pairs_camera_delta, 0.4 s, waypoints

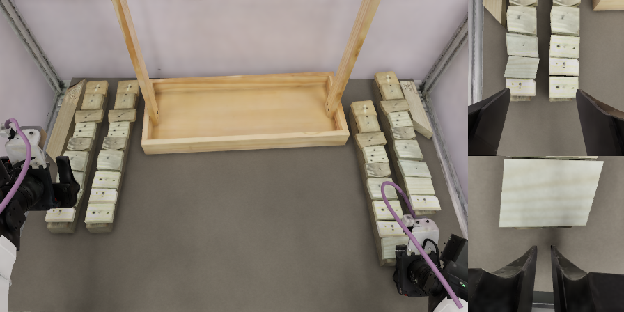R 378 272 814, -1 0 100, 100 -5 1, 17. L -374 62 752, 0 -33 94, 100 -1 0, 79. Camera 875, -1 -51 -86

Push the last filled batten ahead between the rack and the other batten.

R: position x=-1 y=-4 z=+2 rotation rx=+0.6 ry=-1.1 rz=-1.0 grip=-1 | L: position x=+0 y=+0 z=+0 grip=+1
